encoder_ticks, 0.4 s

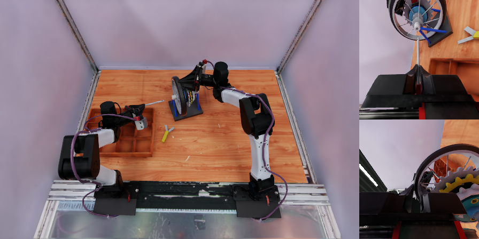R joints 19 127 88 39 -61 93, 451 28 218, 18 98 0, -6 1 -100, 17. L joints 3 83 27 35 53 78, 368 210 133, 60 -77 -21, -50 -16 -85, 8. Camera -181 8 936, 51 3 -86, 2 -100 -2
2269,3498,3053,2489,1358,3101,17,2087,2990,2357,2447,2655,2938,8

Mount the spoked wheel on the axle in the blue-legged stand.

2269,3502,3066,2489,1347,3108,0,2087,2990,2357,2447,2655,2938,0
